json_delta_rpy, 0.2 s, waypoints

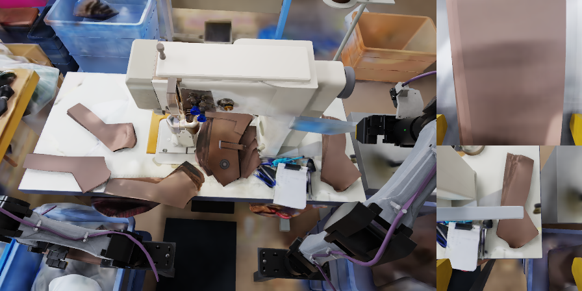R 276 -390 311, 49 1 -87, 2 -100 -1, 93. L 33 555 -239, -2 7 -100, 99 -12 -3, 93. Camera -94 7 864, 49 1 -87, 5 -100 2

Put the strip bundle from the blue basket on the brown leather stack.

{"left": {"position": {"x": 0.8, "y": 7.0, "z": 0.6}, "rotation": {"roll": 1.3, "pitch": -0.2, "yaw": 0.2}}}
